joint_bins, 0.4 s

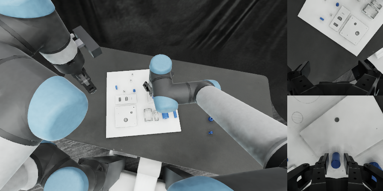R joints -164 -73 120 -137 -90 36, 435 20 53, 0 1 -100, -34 -94 0, 28. L joints -203 -116 115 -89 -89 17, 333 261 323, 0 2 -100, -64 -77 -2, 85. Camera 143 26 758, 37 7 -93, 18 -98 0

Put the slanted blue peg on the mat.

128 128 128 128 128 128 85 128 128 128 128 128 128 255
